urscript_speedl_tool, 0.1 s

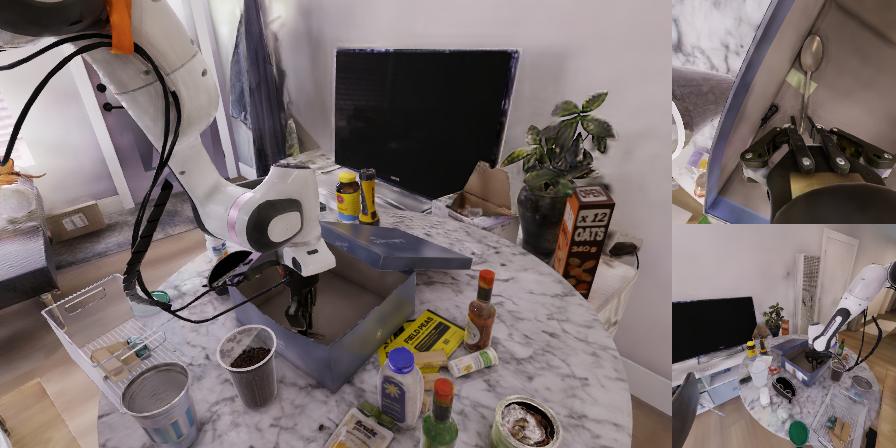R -102 547 571, -4 99 -10, 24 11 97, 23. Camera 578, -3 47 88, 100 7 0

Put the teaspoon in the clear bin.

speedl(in_tool([-0.003, 0.005, -0.004, 0.00, 0.00, 0.00]), a=5)
rq_move(186)
